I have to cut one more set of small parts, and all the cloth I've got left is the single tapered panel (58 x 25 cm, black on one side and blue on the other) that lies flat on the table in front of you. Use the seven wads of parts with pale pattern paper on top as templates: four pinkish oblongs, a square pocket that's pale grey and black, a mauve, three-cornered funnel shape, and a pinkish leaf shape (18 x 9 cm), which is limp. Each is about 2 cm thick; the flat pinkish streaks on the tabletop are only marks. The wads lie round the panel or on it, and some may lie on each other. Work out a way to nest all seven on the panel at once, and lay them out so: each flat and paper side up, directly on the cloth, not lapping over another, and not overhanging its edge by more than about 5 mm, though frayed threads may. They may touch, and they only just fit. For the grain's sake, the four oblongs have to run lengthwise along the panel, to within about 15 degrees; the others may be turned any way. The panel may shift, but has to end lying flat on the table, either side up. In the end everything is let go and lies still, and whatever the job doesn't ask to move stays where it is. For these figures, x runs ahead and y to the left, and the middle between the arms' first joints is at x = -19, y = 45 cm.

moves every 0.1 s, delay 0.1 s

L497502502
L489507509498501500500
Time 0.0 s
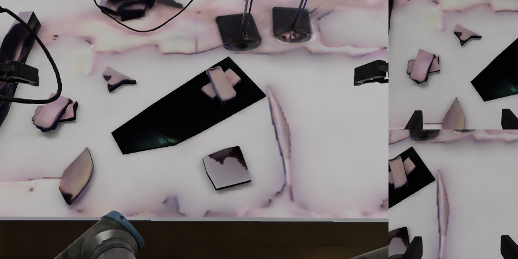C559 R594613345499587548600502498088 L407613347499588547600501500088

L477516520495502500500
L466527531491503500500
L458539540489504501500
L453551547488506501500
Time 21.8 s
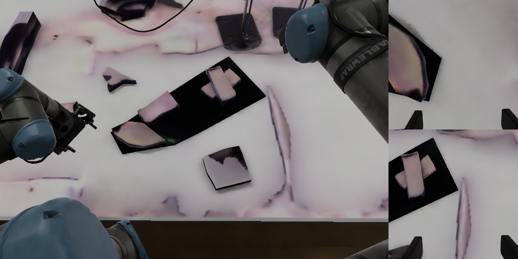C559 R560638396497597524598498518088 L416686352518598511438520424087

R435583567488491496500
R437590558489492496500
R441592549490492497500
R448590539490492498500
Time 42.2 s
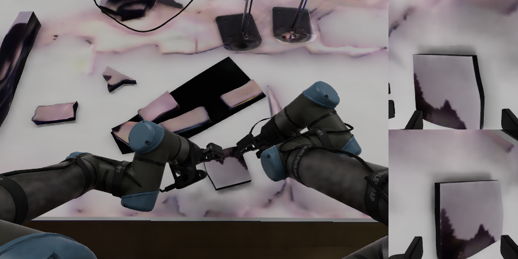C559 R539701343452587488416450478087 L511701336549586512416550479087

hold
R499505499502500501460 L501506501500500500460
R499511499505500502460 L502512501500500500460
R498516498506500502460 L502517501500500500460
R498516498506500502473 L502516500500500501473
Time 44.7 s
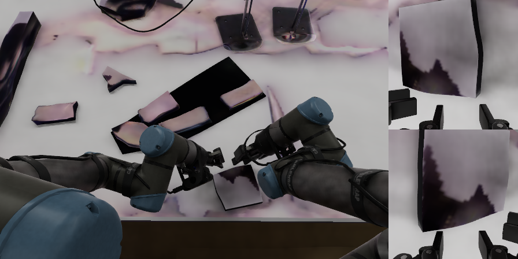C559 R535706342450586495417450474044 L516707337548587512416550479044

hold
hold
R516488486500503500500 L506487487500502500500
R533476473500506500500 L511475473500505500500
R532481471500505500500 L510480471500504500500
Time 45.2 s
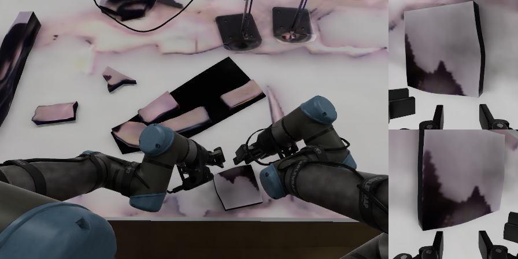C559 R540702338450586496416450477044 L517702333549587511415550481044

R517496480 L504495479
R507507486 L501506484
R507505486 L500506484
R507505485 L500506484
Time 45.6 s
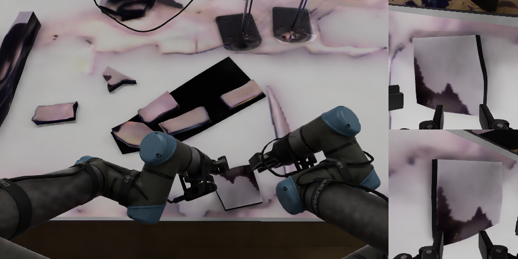C559 R545701331450586497416450478044 L518702325549587510415550482044

R505504488 L500504488
R503508490 L502507490
R501512492 L503511492
R500515490 L503515492
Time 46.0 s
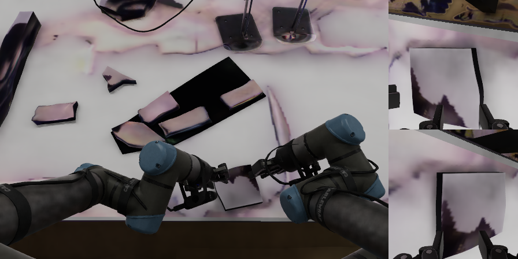C559 R546704328449586498416450478044 L519704322549587510415550482044

R500510493 L502510495
R499510496 L502510497
R498511498 L502511499
R498514497 L503514499
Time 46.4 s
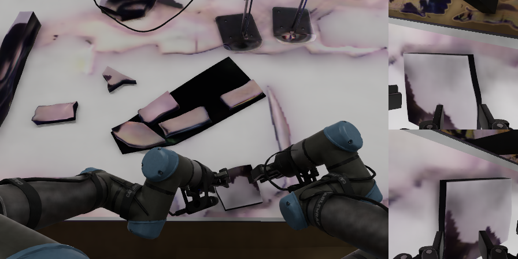C559 R545707326449586498416450478044 L519708320549587510415550482044

R499509497 L502509499
R499507498 L501506499
R499506499 L501505500
R498505498 L502505500
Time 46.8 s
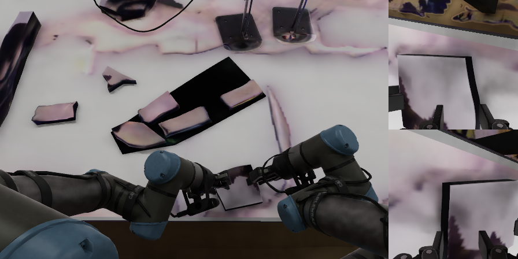C559 R545710326449586498416450478044 L520711320549587510415550482044

R498503498 L502504500
R497502498 L503501501
R498502499 L503501501
R497502498 L504501501
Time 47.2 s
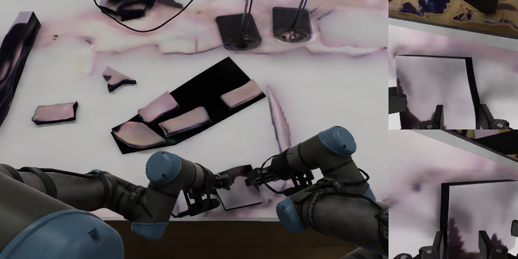C559 R544711326449586497416450478044 L521712321549587510415550482044

R497501498 L503501501
R495501497 L505500501
R495500497 L506500501
R496501497 L505500501
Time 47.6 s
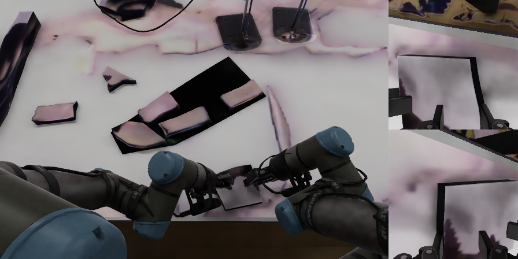C559 R543711325450586498416450479044 L522712321548587510415549482045

R497498498 L503497501
R498495498 L502494501
R498487498 L502486501
R498480499 L502480501
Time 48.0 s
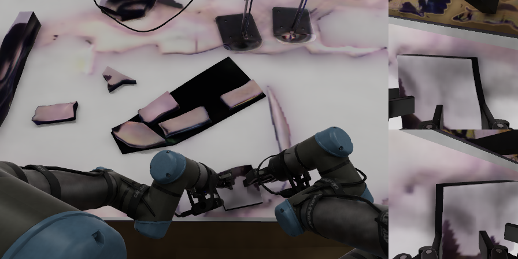C559 R543710325450587497416451479044 L523711321548587510415549482045

R498484500 L502483501
R498492500 L502491501
R498499499 L502498501
R498499499 L502498501
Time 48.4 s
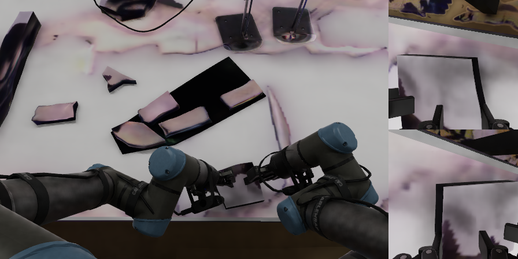C559 R543706325450587497416451479044 L523707321548587510415549482045

R498499499 L502498501
R498499499 L502498501
R498499499 L502499500
R498500499 L502499500
R498493510 L501492510
R497486520500498501500 L500485520
R497478531 L500477532501499499500
R497477533500497500500 L500475534500498499500
R497475537 L501473538500497499500
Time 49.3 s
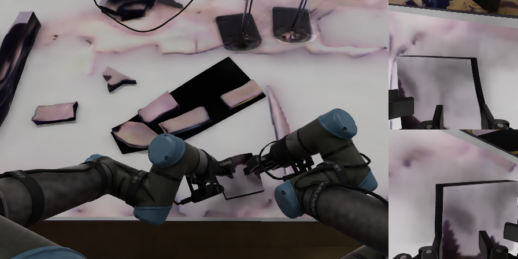C559 R542699335450586497416450477044 L522701330548587511415549481045

R497474539500497500500 L500472539
R497472541 L500471541501498500500
R496472542500497501500 L500470541501498500500
R496471543499497501500 L500470543501497500500
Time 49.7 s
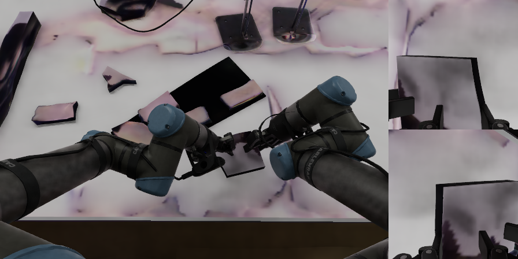C559 R542690350450587496417451474044 L523691344548587512416549478045

R496471544499496501500 L499469545500497499500
R496469545499497500500 L499469546500497499500
R496470546500497500500 L500468546
R496468548500497500500 L500468546500497500500
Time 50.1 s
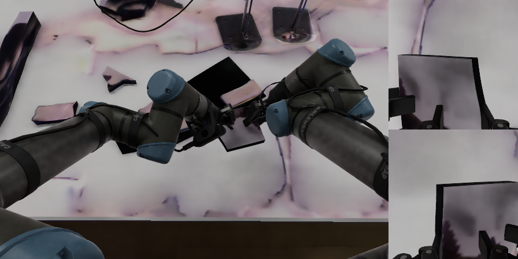C559 R542677369451587493418451471044 L523678363548587514417550475045

R497469548500497501500 L500468547
R497482536 L499482535500497500500
R498498523 L500497524
R498509513499499500500 L500508514
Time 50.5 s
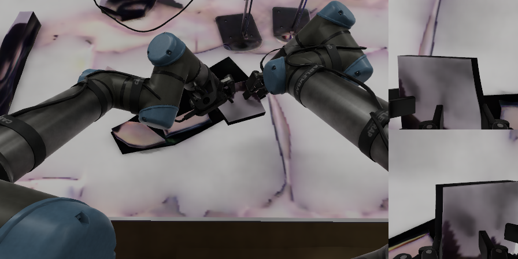C559 R542672381450586492419450469044 L523672375547587515418550473044

R498507514 L500507515
R498507514500498500500 L500507515500499500500
R498507514 L501507515
R498508514 L501507515
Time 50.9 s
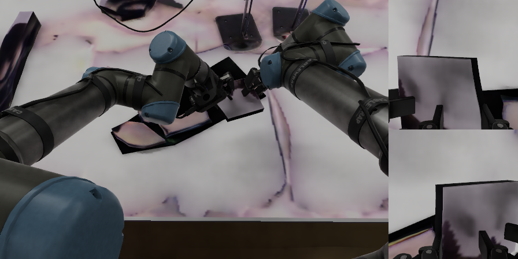C559 R542674387450586491419451468044 L523675380547587516418549472044

R498508514 L500506515
R498505510 L500504510
R498505510500499500500 L500504510501499499500
R498506511 L501505511
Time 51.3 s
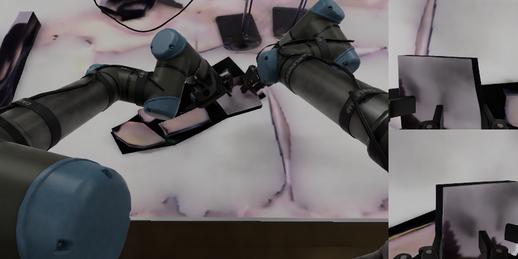C559 R542676391451587491419451467044 L523677384547587517418550471044

R498508514499498500500 L501508515
R499508514 L501507515500499500500
R498508514 L500507515
R498508514 L500507515
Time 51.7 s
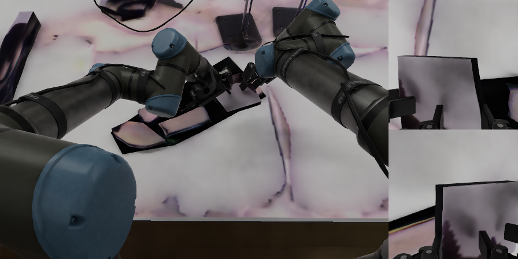C559 R542678396451587490420451466044 L523679389547587517419550470044

R498508514 L500507515500499500500
R498507514500499501500 L501507515
R498505509 L500504510
R498505509 L500505510
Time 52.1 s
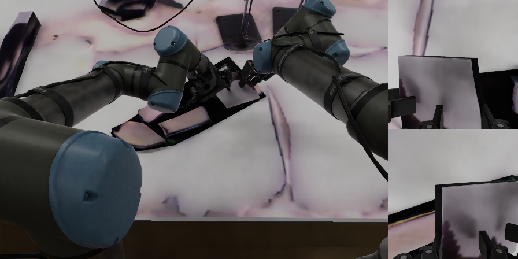C559 R541681401450586490420450466044 L523682393547587517419550470044

R498506511500499500500 L500505511500499500500
R498508514 L501507515
R498508514 L500507515
R499508514499499500500 L500507515
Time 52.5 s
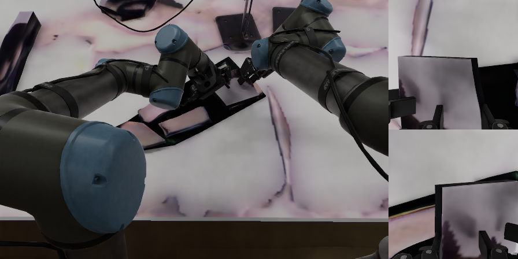C559 R541683405451586490420451465044 L523684398546587518419550469044

R498508514 L500507515500499500500
R499508514 L501507515
R498509514500499500500 L500508515
R498506509 L500505510
